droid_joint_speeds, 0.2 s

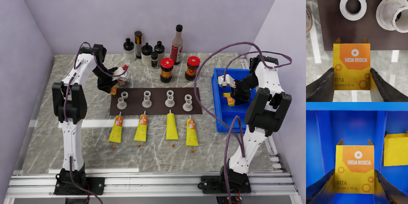R joints -19 116 100 -81 -23 -107, 364 -390 101, 3 42 -91, 100 -6 1, 42. L joints -7 131 119 -74 25 82, 454 207 79, 0 -42 -91, -100 1 -1, 42. Camera -181 1 957, 53 -1 -85, -1 -100 0

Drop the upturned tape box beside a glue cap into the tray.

[0.00, 0.02, 0.04, -0.02, 0.00, 0.00, 1.00, 0.00, 0.00, 0.00, 0.00, 0.00, 0.00, 1.00]
